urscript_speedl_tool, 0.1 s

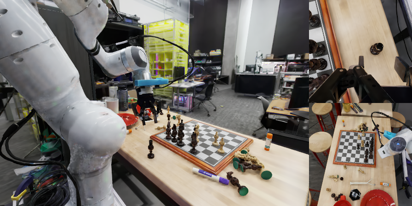R -21 255 625, 19 90 -40, -91 1 -42, 48. Camera 399, 0 26 97, 100 0 0

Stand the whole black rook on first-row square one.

speedl(in_tool([-0.007, 0.002, 0.067, -0.01, 0.00, -0.03]), a=5)
rq_move(107)
